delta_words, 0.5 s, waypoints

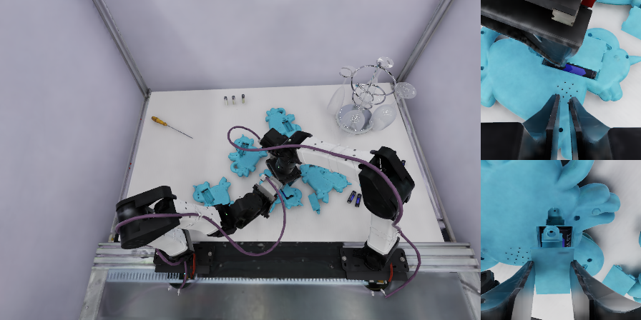R 99 870 385, -9 99 13, 90 3 44, 28. L 59 867 339, 67 38 64, 70 -2 -72, 8. Camera 934, -6 87 49, 100 6 0

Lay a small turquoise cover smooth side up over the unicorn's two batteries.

R right 2 down 7 near 2 tipaway 0 close 28 L left 3 down 11 near 3 tipnear 1 tipleft 2 open 1
